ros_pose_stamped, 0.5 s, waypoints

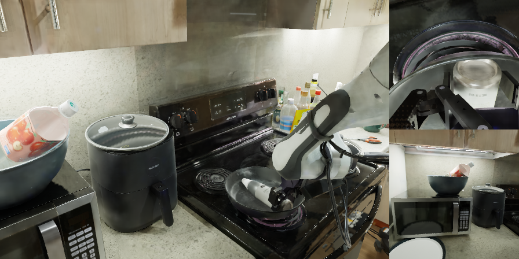R 302 -331 48, 20 -10 -97, 45 89 0, 64. Camera 138 440 619, 50 -78 -39, -84 -54 0
pose: {position: {x: 0.3015, y: -0.3308, z: 0.0477}, orientation: {x: 0.232, y: 0.966, z: -0.026, w: 0.111}}
gripper: {position: 0.0643}

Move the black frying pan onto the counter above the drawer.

pose: {position: {x: 0.3015, y: -0.3377, z: 0.1169}, orientation: {x: 0.226, y: 0.968, z: -0.017, w: 0.105}}
gripper: {position: 0.0461}
